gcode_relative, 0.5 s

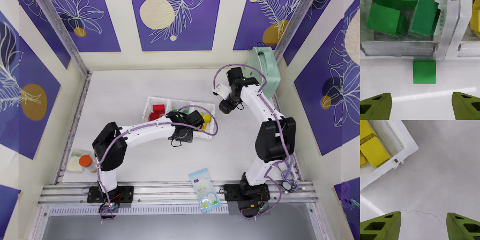R 383 -244 137, 29 5 -96, 71 -68 18, 40. L 247 -15 89, 32 -3 -95, -13 -99 -2, 54. Camera -164 -11 946, 50 0 -86, -1 -100 -1

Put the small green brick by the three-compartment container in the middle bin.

T1 G91 G1 X0.0 Y0.0 Z0.0 A0.0 B0.0 C0.0 S40.3
T2 G91 G1 X1.7 Y-1.9 Z-38.0 A0.8 B0.6 C-0.4 S55.0
